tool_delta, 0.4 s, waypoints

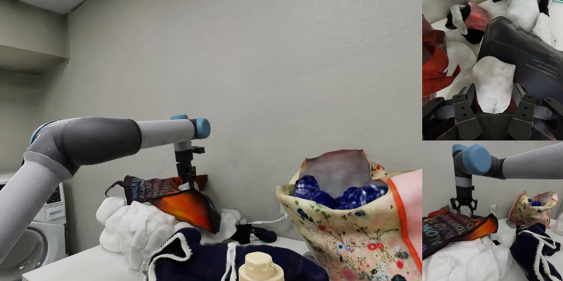R -111 195 1112, 6 99 11, 54 6 -84, 56. Camera 444, 0 1 100, 100 6 0

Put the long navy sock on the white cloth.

R505497454500500500499
